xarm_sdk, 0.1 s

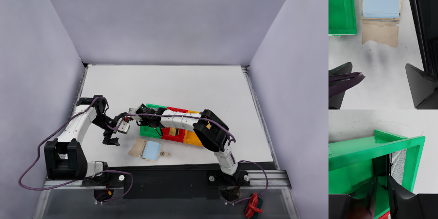R 326 65 64, 60 20 -78, 80 -17 58, 16. L 179 217 136, -15 -65 -74, -97 23 -1, 90. Camera -169 17 957, 52 -1 -86, 0 -100 1
right.set_servo_cartesian([326.3, 65.1, 64.5, 143.4, -14.9, 89.1])
right.set_gripper_position(145)
left.set_servo_cartesian([178.5, 217.1, 135.7, -179.6, -41.9, -103.5])
left.set_gripper_position(838)

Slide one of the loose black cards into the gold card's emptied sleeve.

right.set_servo_cartesian([315.5, 66.1, 64.9, 144.4, -15.3, 89.1])
left.set_servo_cartesian([178.6, 217.0, 135.8, -179.6, -41.9, -103.4])
left.set_gripper_position(835)
